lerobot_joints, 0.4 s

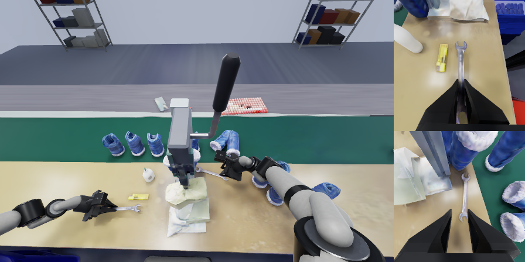R joints -61 45 -84 -56 40 -12 -50, 488 -260 92, 14 54 -83, 97 -24 1, 32. L joints -34 72 -67 -98 19 -14 -41, 333 202 49, 5 -68 -74, -100 -7 -1, 12. Camera 172 -161 739, 65 3 -76, 2 -100 -2
{"right_j1.pos": -61.1, "right_j2.pos": 45.5, "right_j3.pos": -84.5, "right_j4.pos": -55.7, "right_j5.pos": 39.7, "right_j6.pos": -12.2, "right_j7.pos": -49.5, "right_grip.pos": 36, "left_j1.pos": -33.8, "left_j2.pos": 72.4, "left_j3.pos": -67.0, "left_j4.pos": -97.8, "left_j5.pos": 19.3, "left_j6.pos": -14.1, "left_j7.pos": -40.7, "left_grip.pos": 13}

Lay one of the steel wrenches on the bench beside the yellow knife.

{"right_j1.pos": -57.8, "right_j2.pos": 40.3, "right_j3.pos": -81.2, "right_j4.pos": -48.9, "right_j5.pos": 37.3, "right_j6.pos": -11.6, "right_j7.pos": -49.8, "right_grip.pos": 38, "left_j1.pos": -31.1, "left_j2.pos": 68.8, "left_j3.pos": -65.3, "left_j4.pos": -93.2, "left_j5.pos": 17.8, "left_j6.pos": -15.8, "left_j7.pos": -41.1, "left_grip.pos": 0}
